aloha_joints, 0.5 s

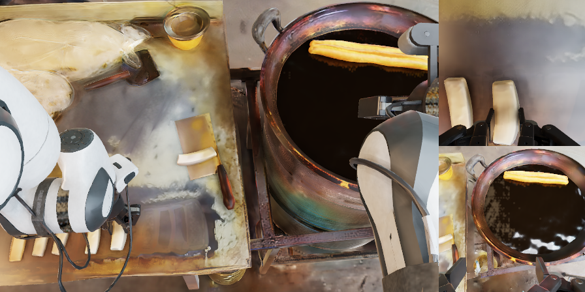R joints -6 -64 -5 -160 0 125 -9, 349 -302 444, 49 0 -87, -1 -100 0, 90. L joints -3 8 -4 -171 -12 169 -4, 256 218 24, -16 -3 -99, 15 -99 1, 33. Camera -3 -42 970, 47 3 -88, 6 -100 0
[-0.056, 0.140, -0.077, -2.977, -0.212, 2.947, -0.074, 0.37, -0.098, -1.125, -0.086, -2.801, 0.002, 2.177, -0.157, 1.00]

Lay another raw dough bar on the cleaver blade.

[-0.191, 0.287, -0.073, -2.586, 0.155, 2.701, 0.061, 0.36, -0.098, -1.125, -0.086, -2.801, 0.002, 2.177, -0.157, 1.00]
